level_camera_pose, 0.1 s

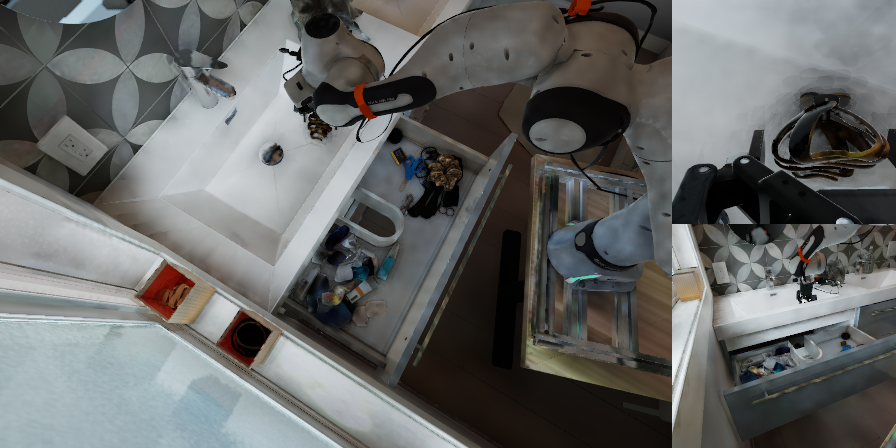R -47 845 571, -6 100 5, 97 7 -23, 88. Camera 751, -1 95 30, 100 1 0
R488711393494600505597507477088

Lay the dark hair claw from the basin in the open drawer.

R488712393493600504598508480087
